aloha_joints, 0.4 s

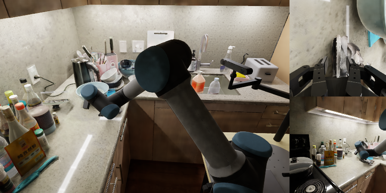R joints -185 -46 89 -154 -122 -36, 745 -65 200, 25 -56 -79, 33 -72 61, 38. Camera 102 535 808, 44 -73 -52, -85 -52 0
[-3.232, -0.797, 1.560, -2.695, -2.133, -0.621, 0.44]

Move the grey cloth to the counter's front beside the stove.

[-3.240, -0.781, 1.553, -2.709, -2.130, -0.630, 0.00]
